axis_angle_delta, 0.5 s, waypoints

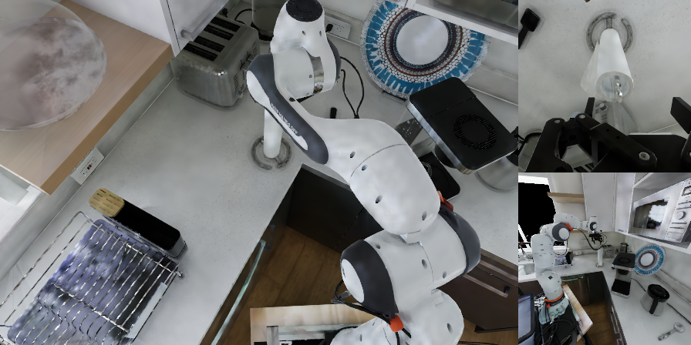R 640 216 351, 20 11 -97, -51 86 0, 87. Camera 7 275 1143, 45 -1 -89, -3 -100 0

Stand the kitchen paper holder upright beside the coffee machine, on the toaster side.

position: 0.3 0.1 0.0; rotation: 0.67 -0.09 0.74 0.9
